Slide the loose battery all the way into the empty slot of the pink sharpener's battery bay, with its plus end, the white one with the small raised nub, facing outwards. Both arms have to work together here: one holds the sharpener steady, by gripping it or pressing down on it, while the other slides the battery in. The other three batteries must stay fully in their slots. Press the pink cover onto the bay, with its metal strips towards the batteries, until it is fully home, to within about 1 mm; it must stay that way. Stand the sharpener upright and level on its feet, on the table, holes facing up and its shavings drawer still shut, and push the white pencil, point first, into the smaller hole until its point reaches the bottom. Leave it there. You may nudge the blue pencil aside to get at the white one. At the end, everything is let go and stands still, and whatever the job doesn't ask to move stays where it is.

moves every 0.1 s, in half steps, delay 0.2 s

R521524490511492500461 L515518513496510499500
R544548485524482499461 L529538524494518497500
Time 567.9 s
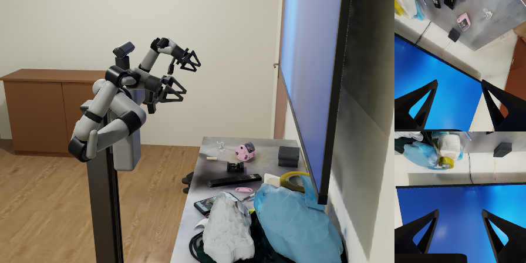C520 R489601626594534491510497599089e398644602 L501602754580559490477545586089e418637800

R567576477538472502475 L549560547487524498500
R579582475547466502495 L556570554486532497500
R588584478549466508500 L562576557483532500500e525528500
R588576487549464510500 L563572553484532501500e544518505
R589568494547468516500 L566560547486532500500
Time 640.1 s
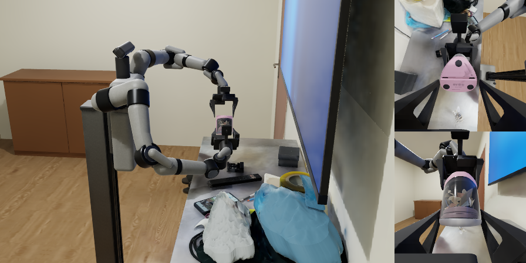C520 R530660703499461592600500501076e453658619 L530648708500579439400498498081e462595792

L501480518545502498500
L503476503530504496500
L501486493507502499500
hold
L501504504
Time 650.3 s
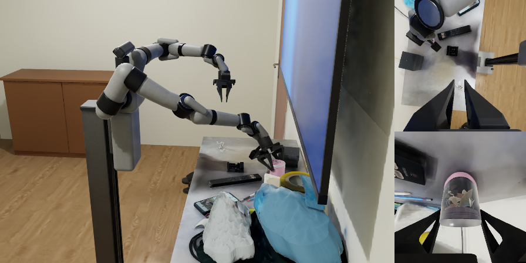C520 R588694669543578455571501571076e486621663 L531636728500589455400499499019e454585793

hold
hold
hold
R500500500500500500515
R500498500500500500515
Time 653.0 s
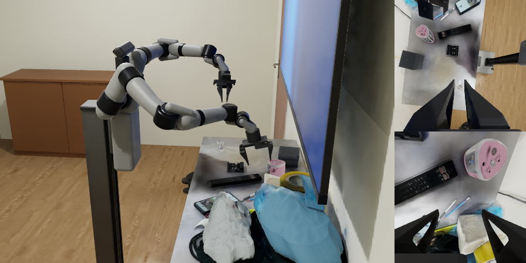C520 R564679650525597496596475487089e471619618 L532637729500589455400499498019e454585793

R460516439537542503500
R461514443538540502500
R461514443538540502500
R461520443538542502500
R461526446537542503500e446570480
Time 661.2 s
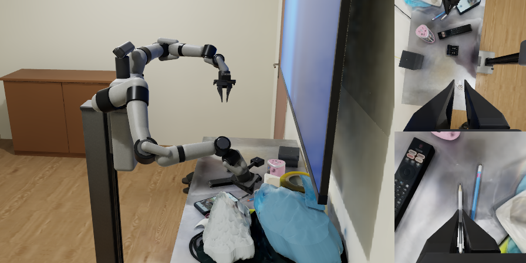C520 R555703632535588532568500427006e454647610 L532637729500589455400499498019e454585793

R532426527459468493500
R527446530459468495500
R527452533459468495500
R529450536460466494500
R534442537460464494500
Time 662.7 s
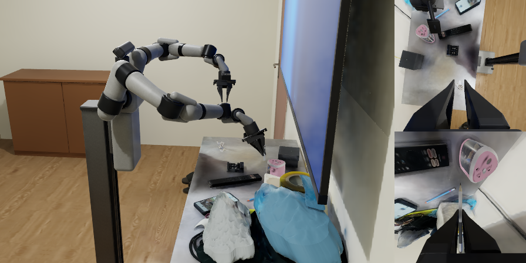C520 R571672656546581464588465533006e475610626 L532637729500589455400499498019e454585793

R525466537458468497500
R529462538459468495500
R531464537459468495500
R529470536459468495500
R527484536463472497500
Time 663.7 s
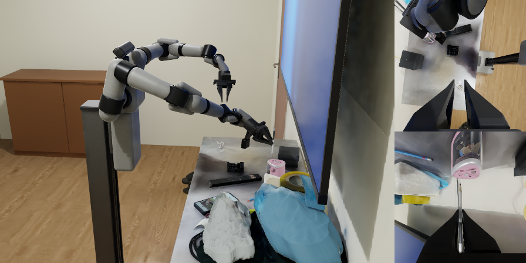C520 R581666671571549451556501583006e480606642 L532637729500589455400499498019e454585793

R501494501
R501492496
R501492496
R501492496
R501494499
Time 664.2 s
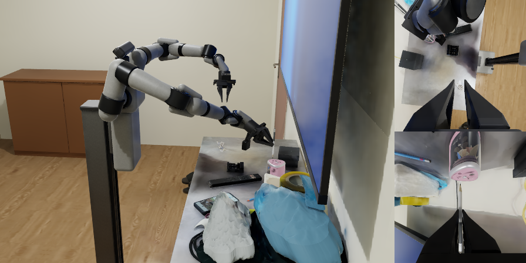C520 R582668671572549451556501583006e481608642 L532637729500589455400499498019e454585793

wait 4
R499506501
R499510504
R500518503
R499528501
R499522501
R501510499
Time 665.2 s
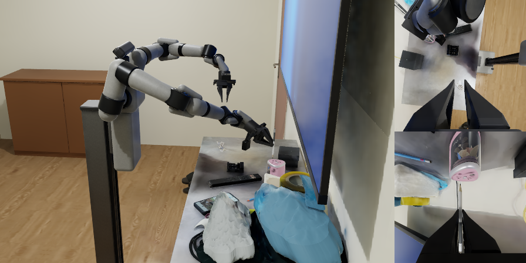C520 R582669671572550451556501583006e481609642 L532637729500589455400499498019e454585793

hold
hold
hold
hold
hold
hold
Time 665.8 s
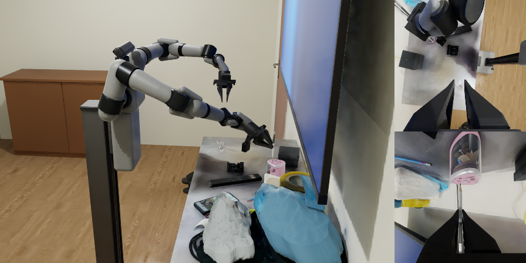C520 R582670671571550450557501582006e481610642 L532637729500589455400499498019e454585793

hold
R503506500
R504510499
R503512500
R501508501
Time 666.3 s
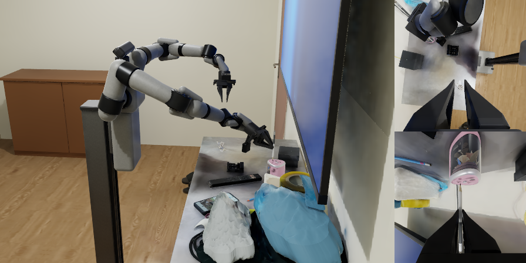C520 R582671671571549450557501582006e481610642 L532637729500589455400499498019e454585793

R500510503
R501514501
R500512500
R500506500
hold
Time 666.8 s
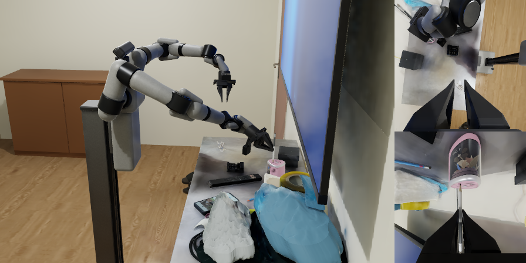C520 R582674671571549450557501582006e481612643 L532637729500589455400499498019e454585793

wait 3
R497504500
R496512501500500497500
R496520501
R496528501
R500524500
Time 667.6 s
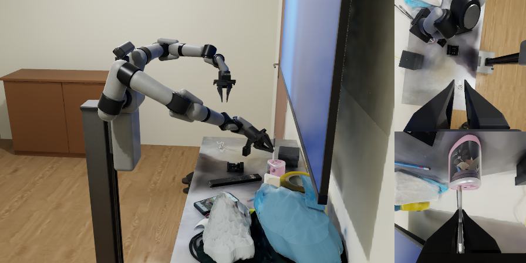C520 R582675671572548450557500582006e482613643 L532637729500589455400499498019e454585793

R500524500
R499522501
R499518501
R499514501
R499510501
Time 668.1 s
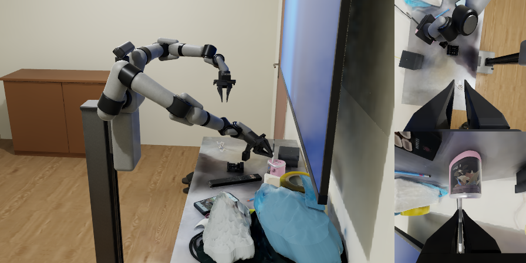C520 R582681671572549450557500582006e482617645 L532637729500589455400499498019e454585793

R499506501
R499504501
R499504501
R499504501
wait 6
R500500500500500500535
R500498500500500500535
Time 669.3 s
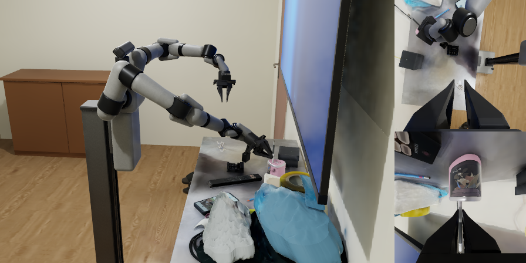C520 R582682671572548450557500582006e482618645 L532637729500589455400499498019e454585793

R486486508500500500524
R473472518501500499505
R459458527
R456448524
R463456514
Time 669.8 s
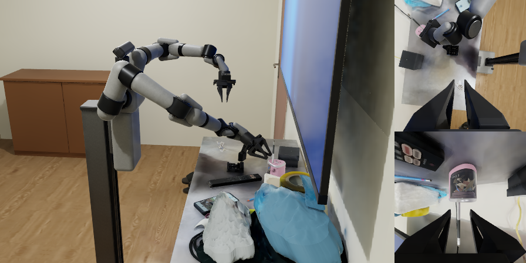C520 R577682676573549452555500584039e481617644 L532637729500589455400499498019e454585793

R473464507
R487476496
R497484491
R502490487
R503490489
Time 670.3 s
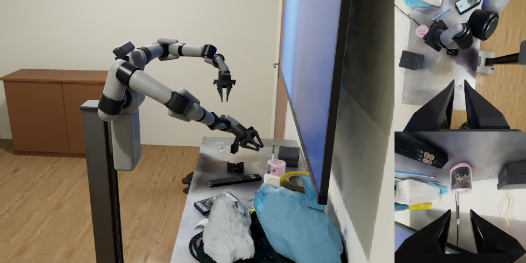C520 R570676681574548453554499584039e481612642 L532637729500589455400499498019e454585793

R501492493
R500494497
hold
hold
hold
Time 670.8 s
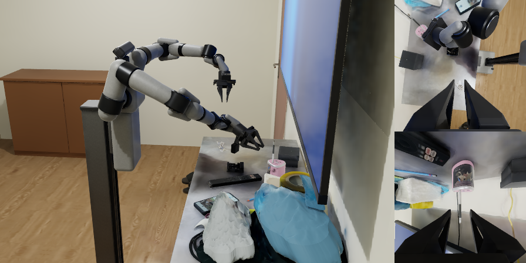C520 R570674679573548451556499583039e480611641 L532637729500589455400499498019e454585793

hold
hold
hold
hold
hold
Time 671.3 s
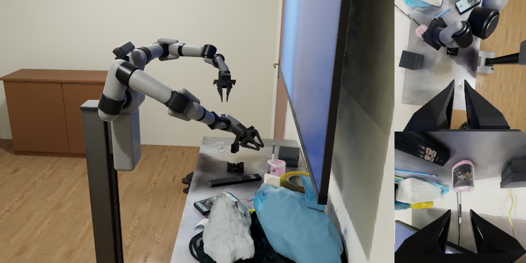C520 R570674679573548451556499583039e480611641 L532637729500589455400499498019e454585793

hold
hold
hold
hold
hold
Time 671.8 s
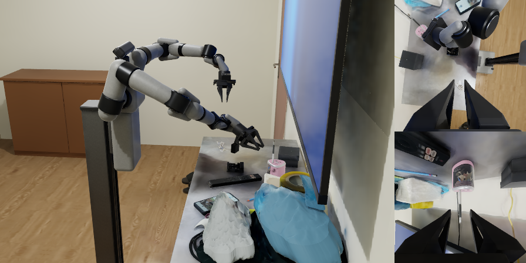C520 R570674679573548451556499583039e480611641 L532637729500589455400499498019e454585793

done
